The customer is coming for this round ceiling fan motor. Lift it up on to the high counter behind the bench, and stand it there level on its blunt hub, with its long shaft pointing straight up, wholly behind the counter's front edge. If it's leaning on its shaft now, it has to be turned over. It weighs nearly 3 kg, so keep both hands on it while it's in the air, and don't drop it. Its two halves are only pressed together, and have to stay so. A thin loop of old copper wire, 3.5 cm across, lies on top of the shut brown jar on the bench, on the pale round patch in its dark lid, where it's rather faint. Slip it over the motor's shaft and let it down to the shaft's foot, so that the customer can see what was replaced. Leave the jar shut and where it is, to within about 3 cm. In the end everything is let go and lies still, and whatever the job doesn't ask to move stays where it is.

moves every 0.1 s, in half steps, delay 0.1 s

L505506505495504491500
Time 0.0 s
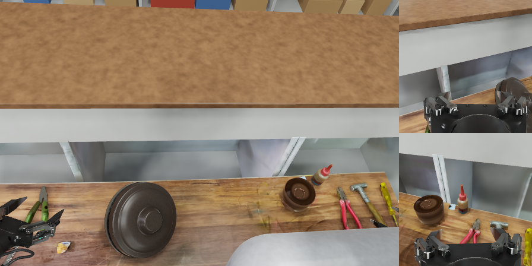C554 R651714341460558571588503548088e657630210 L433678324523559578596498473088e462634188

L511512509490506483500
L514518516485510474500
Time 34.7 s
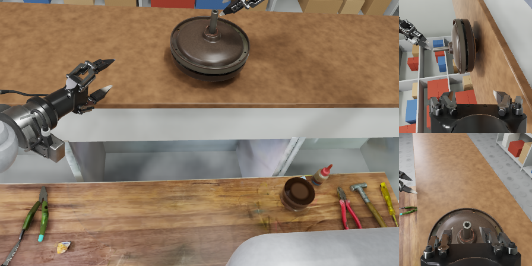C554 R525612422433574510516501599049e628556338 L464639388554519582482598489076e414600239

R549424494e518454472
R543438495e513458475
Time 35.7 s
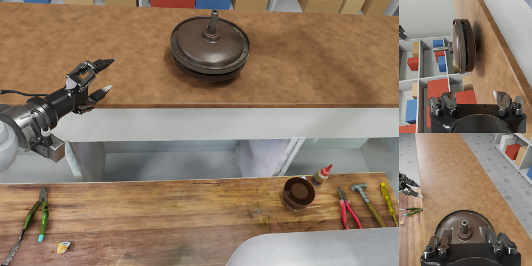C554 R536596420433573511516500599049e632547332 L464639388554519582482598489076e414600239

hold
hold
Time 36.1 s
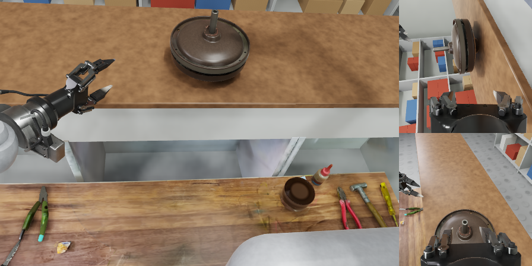C554 R536596420433573511516500599049e632547332 L464639388554519582482598489076e414600239

hold
hold
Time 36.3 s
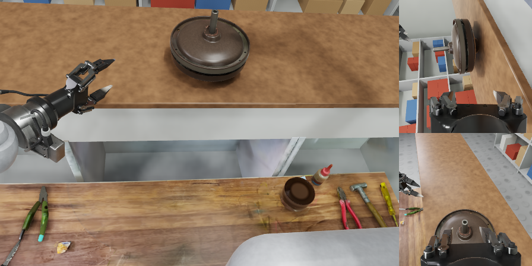C554 R536596420433573511516500599049e632547332 L464639388554519582482598489076e414600239

hold
hold
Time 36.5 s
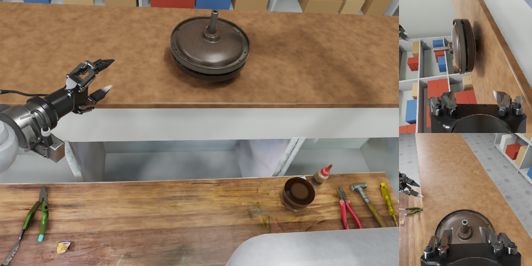C554 R536596420433573511516500599049e632547332 L464639388554519582482598489076e414600239

done
